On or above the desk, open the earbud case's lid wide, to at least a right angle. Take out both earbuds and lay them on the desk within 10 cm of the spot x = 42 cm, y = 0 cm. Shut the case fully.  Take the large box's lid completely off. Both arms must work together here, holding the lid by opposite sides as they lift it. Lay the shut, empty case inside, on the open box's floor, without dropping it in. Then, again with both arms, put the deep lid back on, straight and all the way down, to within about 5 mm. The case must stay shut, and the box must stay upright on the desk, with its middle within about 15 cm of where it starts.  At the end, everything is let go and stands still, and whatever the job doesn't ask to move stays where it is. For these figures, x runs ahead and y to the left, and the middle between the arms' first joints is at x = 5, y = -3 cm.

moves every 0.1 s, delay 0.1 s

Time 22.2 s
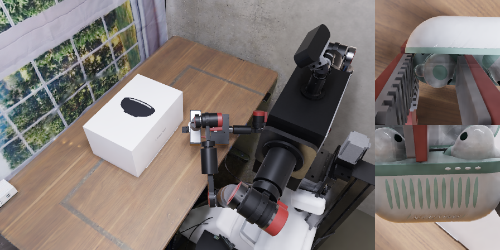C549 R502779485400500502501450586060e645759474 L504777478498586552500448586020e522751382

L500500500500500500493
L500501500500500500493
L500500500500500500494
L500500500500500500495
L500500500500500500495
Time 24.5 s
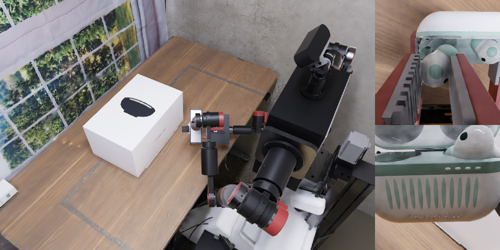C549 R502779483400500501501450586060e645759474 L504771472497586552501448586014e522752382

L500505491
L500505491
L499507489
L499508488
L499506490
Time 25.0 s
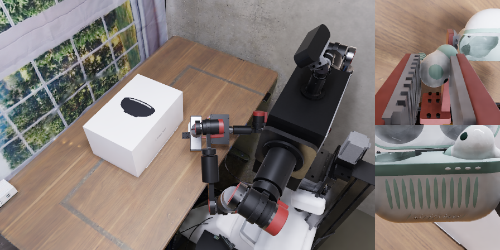C549 R502779483400500501501450586060e645759474 L505774466498586551500449586014e523755376

L499507492
L499510491
L499511490
L499511491
L499506495
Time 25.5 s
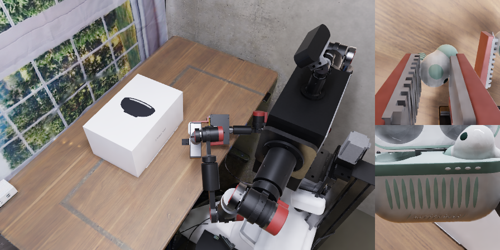C549 R502779483400500501501450586060e645759474 L504779461498586551501449586014e524758370

L499506495
L498510493
L498512491
L498511491e506504491
L499508494e506503494
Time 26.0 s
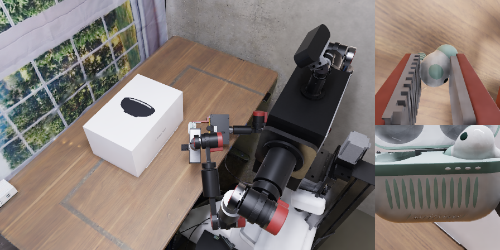C549 R502779483400500501501450586060e645759474 L504783457498586551501449586014e525760365

L499508494
L499510493
L499511492
L498511492
L499507495
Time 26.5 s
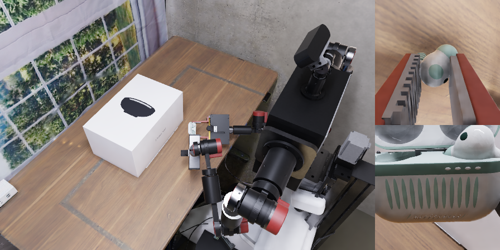C549 R502779483400500501501450586060e645759474 L503788454498586551501449586014e527761361

L500506497
L500507498
L500508499
L500507500
L500504500
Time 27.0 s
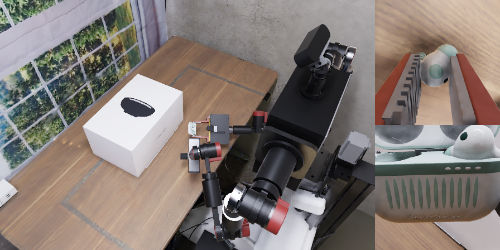C549 R502779483400500501501450586060e645759474 L503792453498585552501448585014e528762357

hold
L500500500500500500518
L500500500500500500518
L500500500500500500510
hold
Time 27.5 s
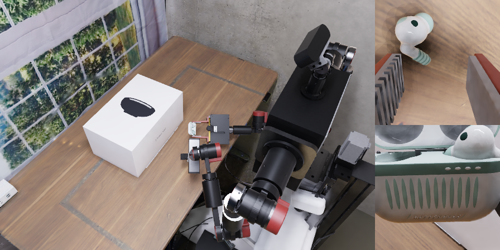C549 R502779483400500501501450586060e645759474 L503792453498585552501448585032e528762357

hold
hold
L500495497
L500490494
L500488493
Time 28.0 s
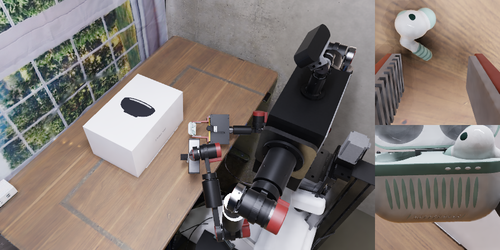C549 R502779483400500501501450586060e645759474 L503791451498586551501449586032e528762357

L500488493
L501488493
L501489494
L500494497
hold
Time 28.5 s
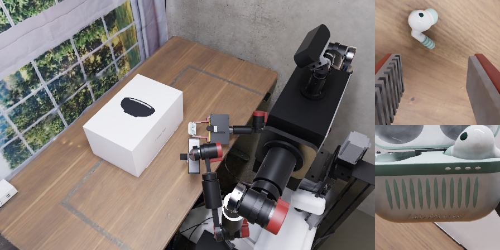C549 R502779483400500501501450586060e645759474 L502786448497586551501449586032e527762357

hold
hold
L501498506
L501495511
L501494512
L501494512
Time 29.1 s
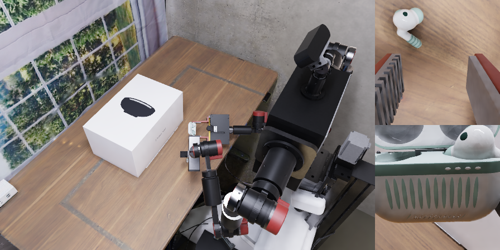C549 R502779483400500501501450586060e645759474 L503784451497586552501448586032e527762360

L501494513
L501494513
L501494513
L501496508
L501495508
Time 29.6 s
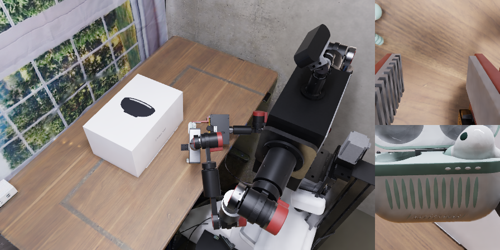C549 R502779483400500501501450586060e645759474 L504781457498586552501448586032e526760366

L501495511
L501494513
L501494513
L501493513
L501493513
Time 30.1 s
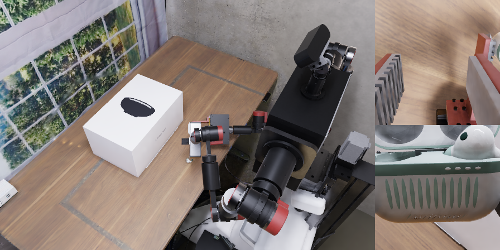C549 R502779483400500501501450586060e645759474 L504778463498586552501448586032e525757372

L501494512
L501496507
L500496508
L500494511
L500493512
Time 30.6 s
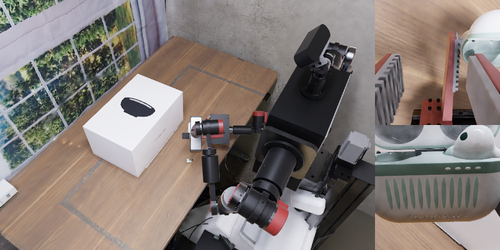C549 R502779483400500501501450586060e645759474 L505776468498586552501449586032e524754377

L500493513
L500493513
L500494511
L500495510
L500495509
